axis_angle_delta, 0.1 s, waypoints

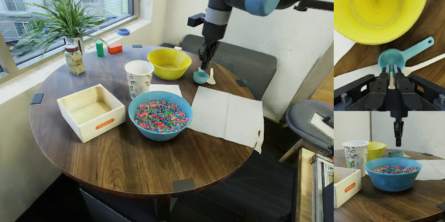R 611 -134 80, 0 1 -100, -9 -100 -1, 5. Camera 428 516 417, 32 -67 -66, -86 -51 10

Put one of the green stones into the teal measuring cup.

position: 0.8 -0.5 -3.6; rotation: -0.51 -0.85 0.17 0.2; gripper: 0.0
